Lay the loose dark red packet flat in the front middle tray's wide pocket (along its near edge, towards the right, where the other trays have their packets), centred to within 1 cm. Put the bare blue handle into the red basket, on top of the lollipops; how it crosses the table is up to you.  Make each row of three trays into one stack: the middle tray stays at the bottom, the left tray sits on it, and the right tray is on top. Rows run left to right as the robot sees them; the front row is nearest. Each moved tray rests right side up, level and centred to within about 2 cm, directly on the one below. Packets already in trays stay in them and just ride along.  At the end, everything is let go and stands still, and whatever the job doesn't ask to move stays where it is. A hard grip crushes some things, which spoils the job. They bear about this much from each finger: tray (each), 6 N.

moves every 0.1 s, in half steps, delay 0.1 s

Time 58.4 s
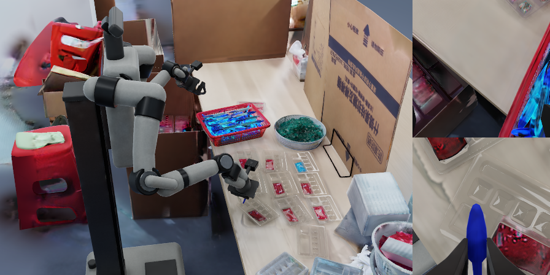C534 R540803588522588543590500456013e454737531 L491777750546571554576501435089e420755663

R486490567504496499500
R488482577505494497500
R497476572505496495500
R493480574505496497500
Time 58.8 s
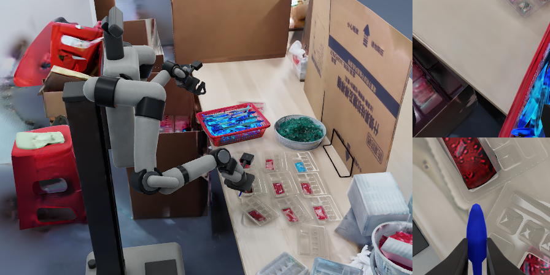C534 R536802602520587546591501459013e455740536 L491777750546571554576501435089e420755663

R491482573505496497500
R490480577505496497500
R497486544
R497486546503498496500
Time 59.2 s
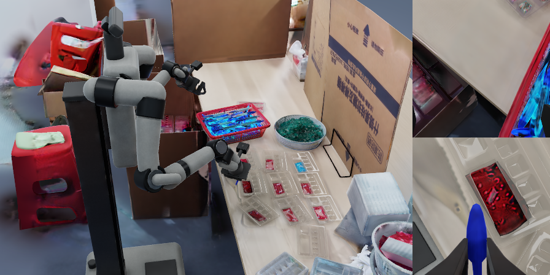C534 R533800616519585550592502461013e456742541 L491777750546571554576501435089e420755663

R493486556503498496500
R486486575505496497500
R495488548
R498490542500498498500
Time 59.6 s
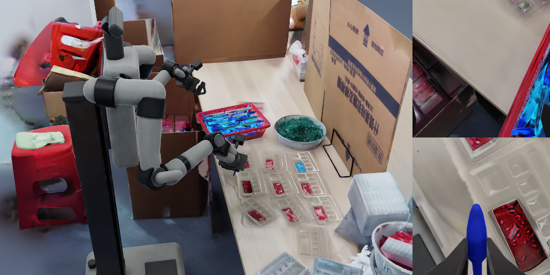C534 R531797627520583552593501464013e458744547 L491777750546571554576501434089e420755663

R494490554500498498500
R484488576504496499500
R492486551
R498490542502498498500
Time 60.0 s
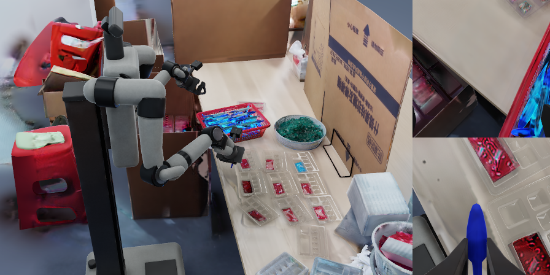C534 R529796638519582555594501466013e460745553 L491777750546571554576501434089e420755663

R494492554500498498500
R487492575502496498500
R492486553
R499488544503498496500
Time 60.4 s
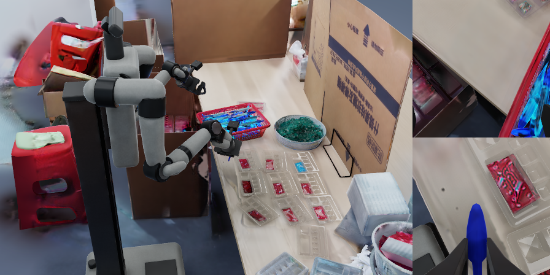C534 R526795649518581556595501468013e461746560 L491777750546571554576501435089e420755663

R494494554503498496500
R484494576504496499500
R490488553
R495492548504498499500
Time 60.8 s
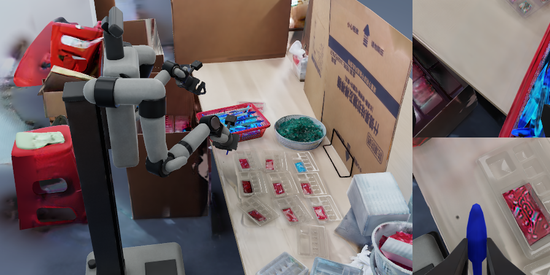C534 R524795660517580558595501470013e462746568 L491777750546571554576501435089e420755663

R494498556503496496500
R484498576505494497500
R491486557505496497500
R496490552505498497500
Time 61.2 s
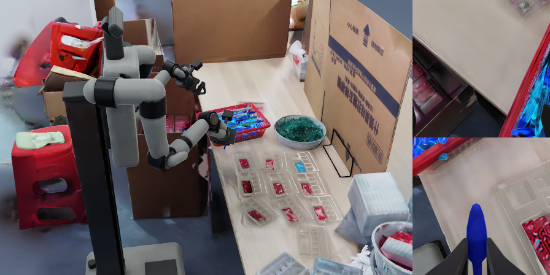C534 R522795671517579560596501472013e463746576 L491777750546571554576501435089e420755663

R493500560505496497500
R483504574504494499500
R490490553
R492490553
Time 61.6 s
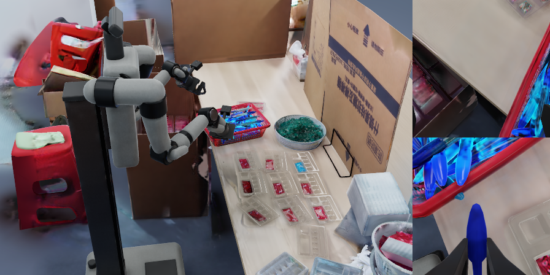C534 R521795681516578561597501475013e464745584 L491777750546571554576501435089e420755663

R491498561505498497500
R482502578506494499500
R488492553506496499500
R495490546504498499500
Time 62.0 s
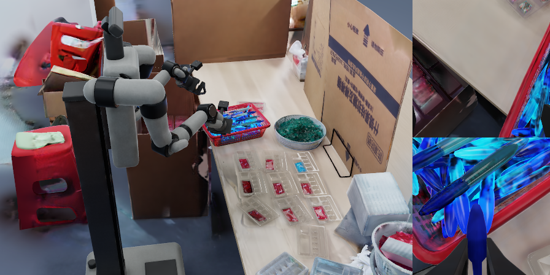C534 R519796692514576563597501477013e465743592 L491777750546571554576501435089e420755663

R494494550503498496500
R490498553504498499500
R495490546504498499500
R495494534
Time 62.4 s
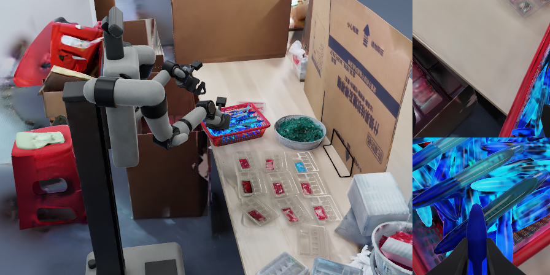C534 R517797701514575564598500479013e465740599 L491777750546571554576501435089e420755663

R498498524502500498500
R501496520
R500498516
R500498516502500498500
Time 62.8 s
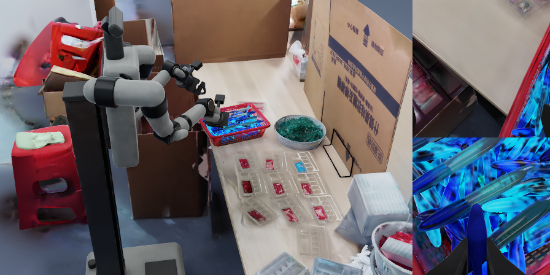C534 R516797705514575565598500479013e466738603 L491777750546571554576501435089e420755663

R502496516
R502498514
R502498512
R501496508
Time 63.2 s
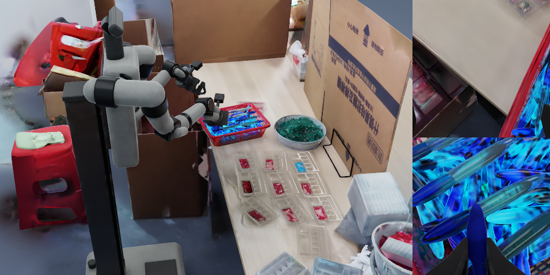C534 R516797708514574565598499480013e466736605 L491777750546571554576501435089e420755663

R502496502
hold
hold
R502500498502500500519
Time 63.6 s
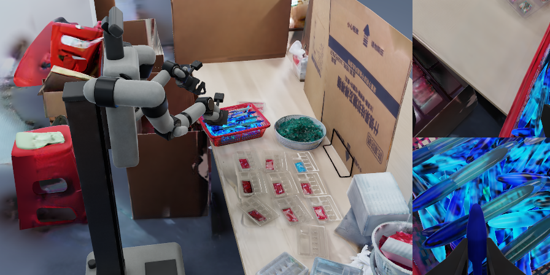C534 R515797708514574565598500480013e466736606 L491777750546571554576501435089e420755663

R502498500502500500519
R502500500502500500513
hold
hold
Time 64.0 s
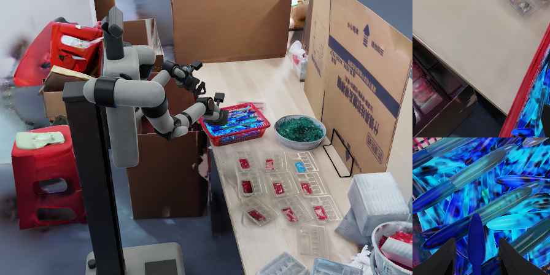C534 R516796708514574566598499480031e466736605 L491777750546571554576501435089e420755663

hold
hold
R499484480500502500500
R498468461500504500500
R497468441498508502521
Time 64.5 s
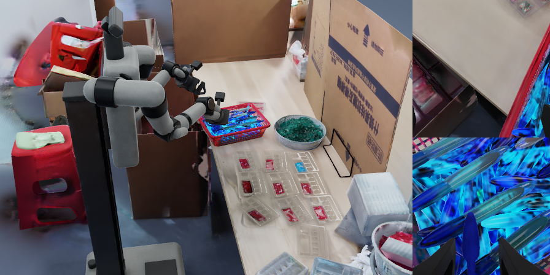C534 R517792705517572567597498477031e465738602 L491777750546571554576501435089e420755663

R495480428495512503521
R495484424493512503512
R501496425493516503500
R509502427493520503500
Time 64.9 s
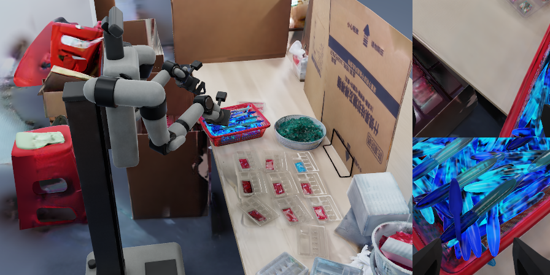C534 R518787692522574564595499469051e461744592 L491777750546571554576501435089e420755663

R512510423493522505500
R509510445493514503500
R510508447493514503500 L506500487498504502463
R514504437493520505500 L514504474498508502463
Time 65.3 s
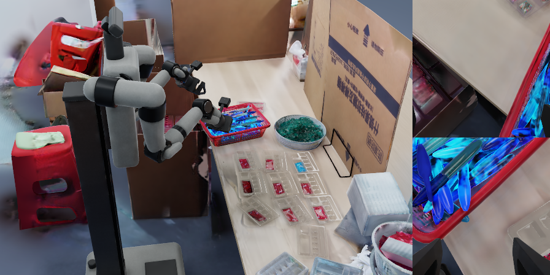C534 R520788681528577558591499458051e457748587 L491777750546571553575500434076e420755663

R522504422493524503500 L519504467498508502476e504502486
R510508447495514503500 L510502477e506502487
R508510447493514505500 L515506466495508503500
R514504437493520505500 L526508449495514505500
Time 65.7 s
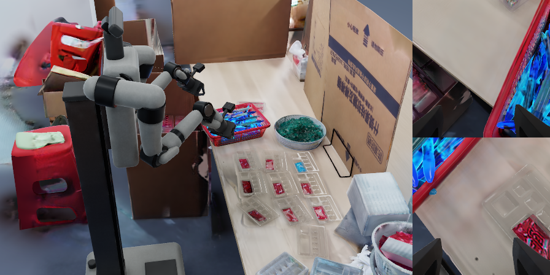C534 R524789669533579552585500447051e454750583 L495778744548573549572500431051e420756661

R520502426493524503500 L532510440495516505500
R508506449495516503500 L516506464499510504500
R508508447495516505500 L516506464499508506500
R514504435495520505500 L522508451497512506500
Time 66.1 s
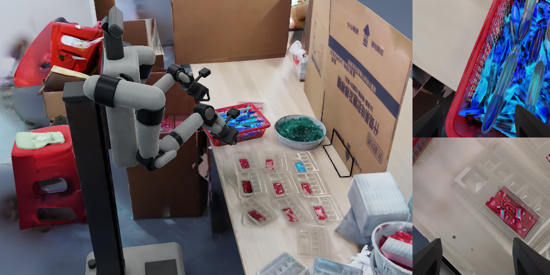C534 R527789658537581545577500436051e451751581 L500780734550575543566499425051e420756660

R522502422493522503500 L532508438495516505500
R510504449495514503500 L516504464499510506500
R508504449495516505500 L518506462499510506500
R514502437495520505500 L523506453499512506500
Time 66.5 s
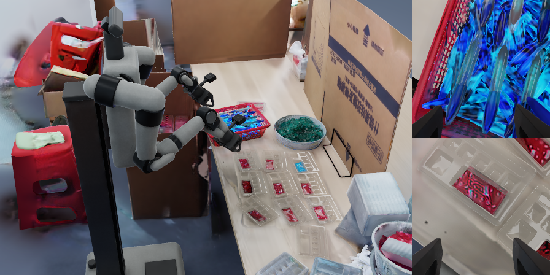C534 R531790646540583539569501427051e449753579 L506782725551578536559499419051e420756660

R520502424493522505500 L532508438497516506500
R510502449495514503500 L517502466501508504500
R508504449495516505500 L520502465501510506500e511500492
R514504437495520505500 L526506453499512506500
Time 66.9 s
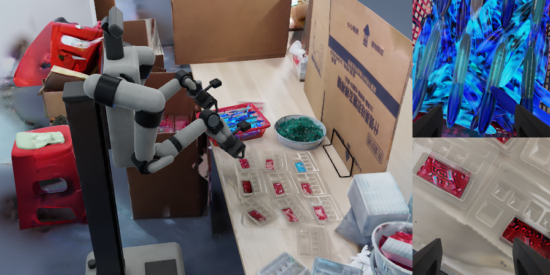C534 R534791635542585532560501420051e448753579 L510785715550581532552501415051e421756659

R520502422495524505500 L538506435495516503500
R512498451497514504500 L526500462498510502500
R512498451497516506500 L524504463499510504500
R514500439497520506500 L528510452499512508500
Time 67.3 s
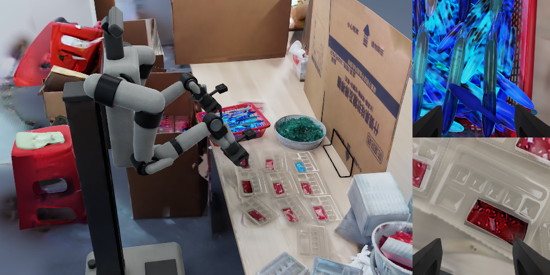C534 R537792622543587524549500413051e447754578 L516786705551582525544499410051e423756659

R522498426497524506500 L537514435497516508500
R513498445497518506500 L535510443499516506500
R510496461497512504500 L535514445499516508500
R511494467500510502500 L535514443501514508500e530494491
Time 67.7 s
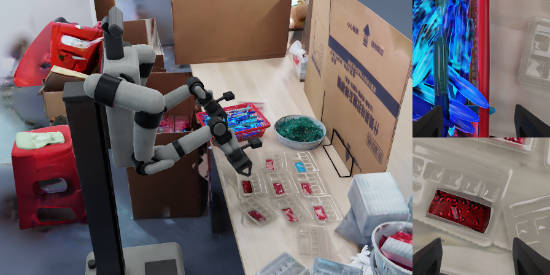C534 R540793611542589517537500407051e448754578 L523790691550585516533498406051e427756658

R507496479500508502500 L535514445501514506500e530494487
R501494494 L537516435497516506500
R499494504 L536518439497516508500
R497496504 L537514445499514506500
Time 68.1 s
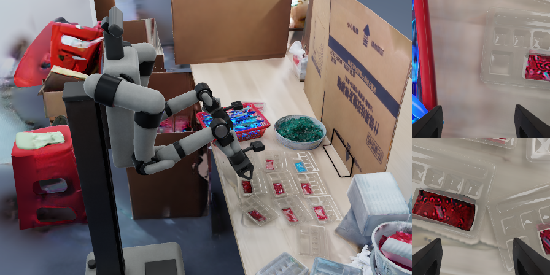C534 R541793607542589515534500406051e448754579 L529794679546588510523499403051e432755657

R500496502 L531510456501512504500
R499494504 L526508466502510502500
R500496502 L520506475502506502500
R500494502 L517504480502504502500e518494487
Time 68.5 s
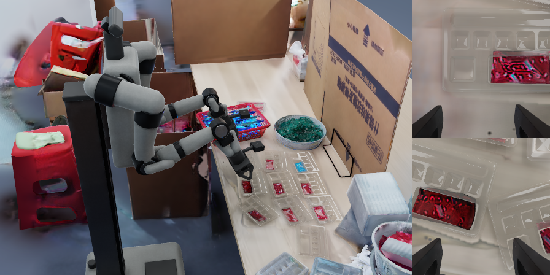C534 R541793607542590515534500406051e448754579 L534797671544590506516499401051e437754657

R502496500 L515502482500504502500
L513502480498506502500
L513500484
L511500483
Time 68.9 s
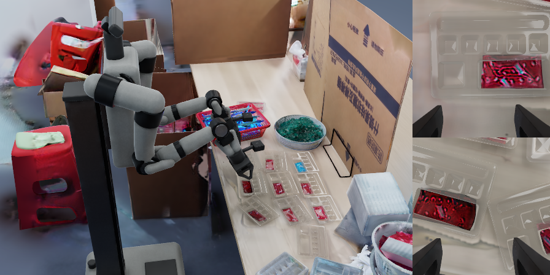C534 R541793607542589515534500406051e448754579 L536798668543590506513500401051e439753655

L510500485500504500500
L512500486
L511498492500504500500
L507498495
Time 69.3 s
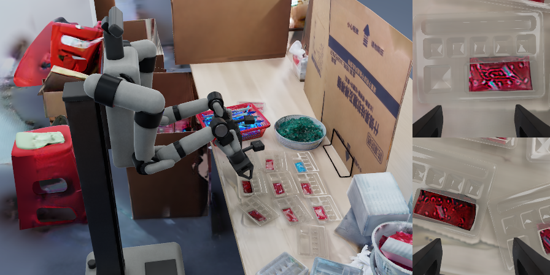C534 R541793607542589515534500406051e448754579 L537799665542591504511499401051e440753655

L504496499
hold
hold
hold
hold
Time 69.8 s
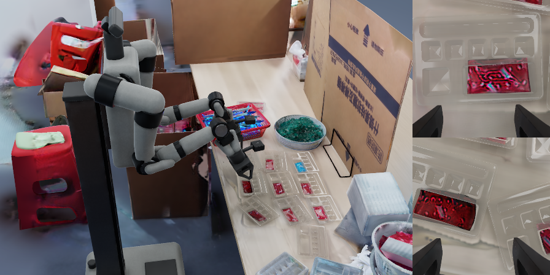C534 R541792607542589515534500406051e449754578 L538799665542590504511499401051e442752655

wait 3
R507510481497494506500 L516512502501498508500
R516522462496486512500 L532526505500496514500
R522536439492482515500 L543530507497494516500
R521542430489482517500 L547526509498496512500
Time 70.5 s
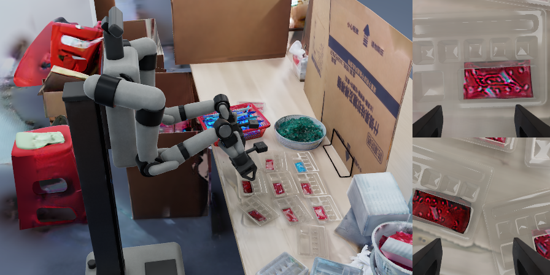C534 R545795603536592516541500409051e454752572 L542805665534594504512499401051e449749655

R523540433491480517500 L545530507500496512500
R519520454495488507500 L530516505501498508500
R521518459495490505500 L518508503
R517526466496486510500 L514510504
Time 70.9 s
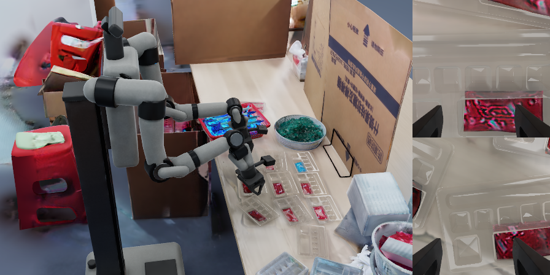C534 R548801593528595515550499413051e463747560 L548810666528596504513500401051e459744655

R514532460494486511500 L508518503
R514522464495490507500 L503516505
R509516479499492506500 L508508503
R506518489499494504500 L506502503e508494487
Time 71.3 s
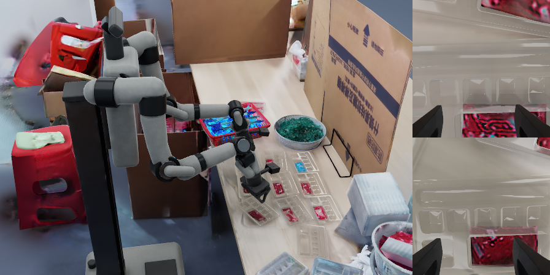C534 R551807587521597513556499417051e467743556 L549814666528596504513500401051e461742655

R503518494 L504498503e506496487
R500520502
R500518502
R502516502
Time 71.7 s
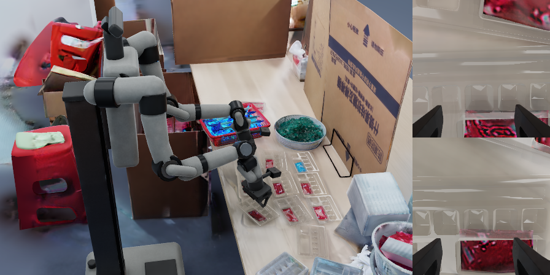C534 R552810586520597513557499418051e468742556 L550813667528596505513501401051e462742654

R504512501
R504512499500498502500
R505506497
R504500499
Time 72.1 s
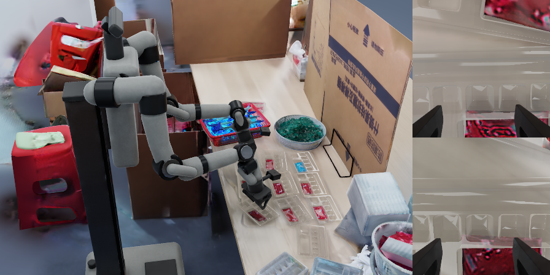C534 R552813586519597513558500418051e469742557 L550813667528596504513501401051e462742653

hold
hold
hold
hold
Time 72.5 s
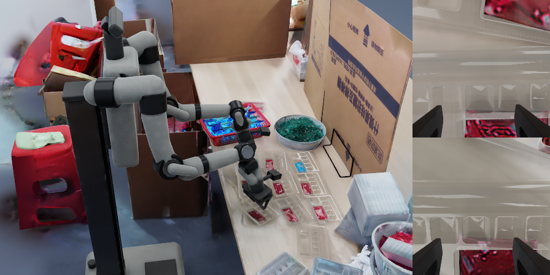C534 R552813586519597513558500419051e470742557 L550813667528596504513501401051e462742653

hold
R500510502 L500508500500498502500
R501522504 L500518498
R501524504 L502522498
R504518501 L508516501
R507512497 L511508506
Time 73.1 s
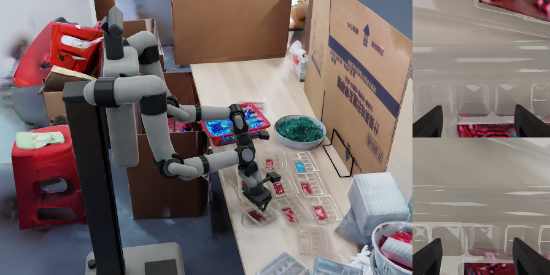C534 R552817588518597514559501419051e470742559 L550817666528596503514499401051e463741653

R505510497 L505512505
R505506497 L501508504
R507502497 L497508504
R507498495498502498483 L493508503502500502484
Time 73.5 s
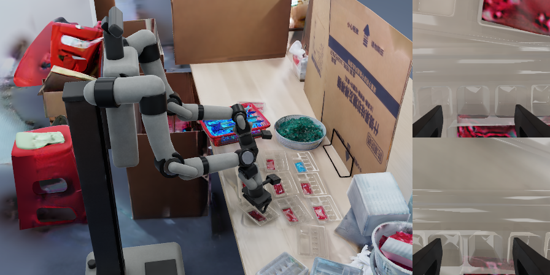C534 R552820588518597514559501419051e470742560 L552818666529596503514499401051e465739653

R505496495498502498483 L493508503502500502484
R505494495500502498491 L489508502502500502490
R505496495 L489508502
R503496494 L492506501
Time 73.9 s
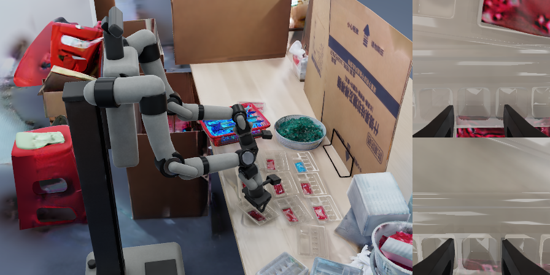C534 R553820587519597514558500419033e470742561 L553818666529595503514499401035e466739653

L492506501
R500498498500500500492 L494506499500500502492
R502496500500500500492 L494504499500500502492
R500498500500500500495 L494504497500500502493
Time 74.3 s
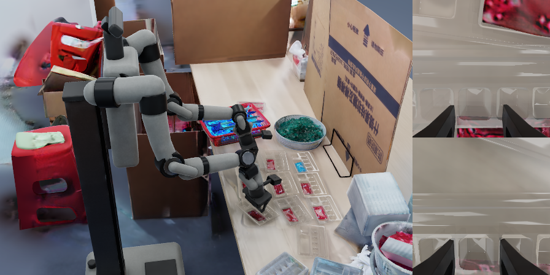C534 R553819587519597514558500419028e470742561 L553818667530595505515500401028e465739653

L495504495
L495504495
L494504497
L494504497
R500478500 L494484497
R500458500 L494462497
R500446498 L499444492
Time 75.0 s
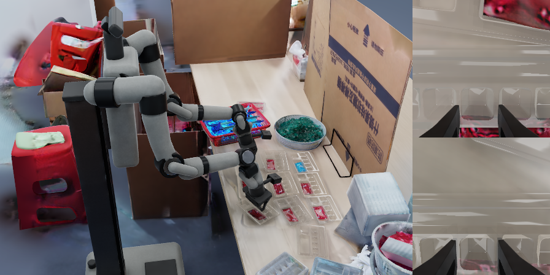C534 R554815587520597513558499418028e470742560 L549817665526597504515500401027e465740652

R496444501 L517424493499500494500
R495452503 L520444463499502494500
R497462504 L520468440501504494500
R494472501 L508492426
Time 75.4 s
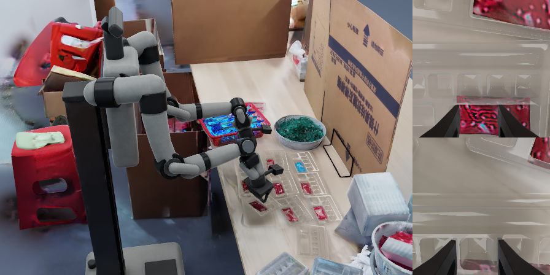C534 R554806587521597513558498418028e471741556 L550809660527596504514500401027e462741649

R493484503 L512490427499504496500
R496494501 L517490432501504496500
R493502505 L518490426501504496500e508486449
R491502505 L517488454e504488460
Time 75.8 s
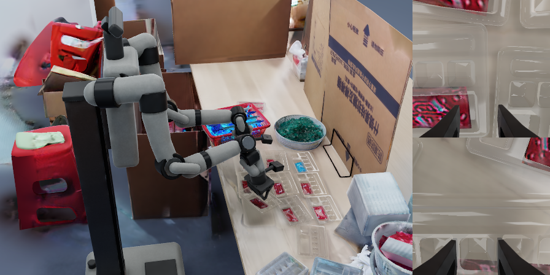C534 R554803587521597513558498418028e471740555 L549811646525597504511501401027e462741642

R491502505 L519486454497502493500
R491502503 L519486454499502494500
R495500503 L511492455
L515488458
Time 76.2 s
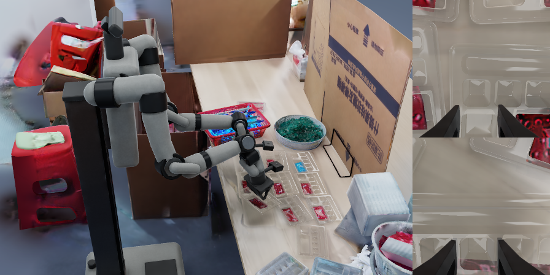C534 R553804587520597513558499419028e471740555 L549813636525597502509499400027e463740636

L520482473501502494500
L518484478501502494500
L517486484501500494500
L514486486
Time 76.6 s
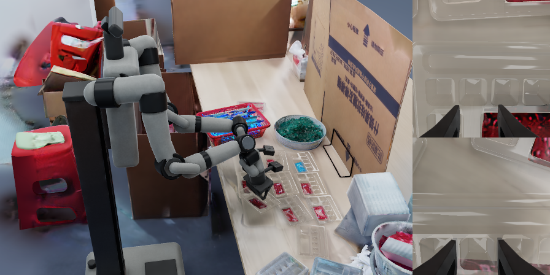C534 R553804587519597513558500419028e471740555 L549813631526596501508499400027e463739633

L516484488
L518484491503502494500e507488483
L518484489e507488483
L517484484
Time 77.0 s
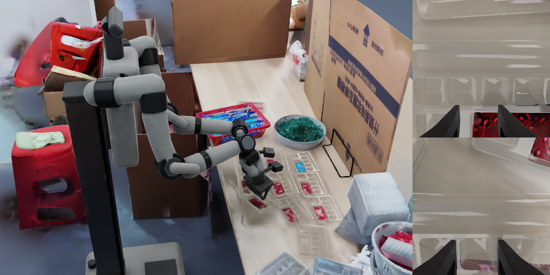C534 R553804587519597513558500419028e471740555 L550813628527596503507501400027e463738631

L515484494
L516484502
L515484504
L515484504
L515484504
L514486502
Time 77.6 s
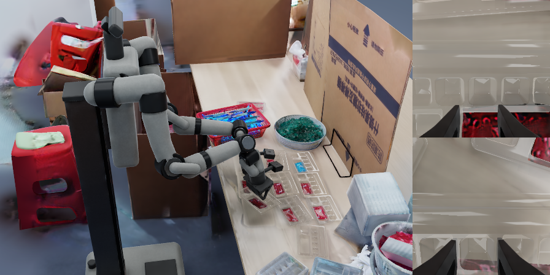C534 R553804587519597513558500419028e471740555 L550813627527596502507500400027e463738630

L510490502
L506492501
L506494503
L504494503
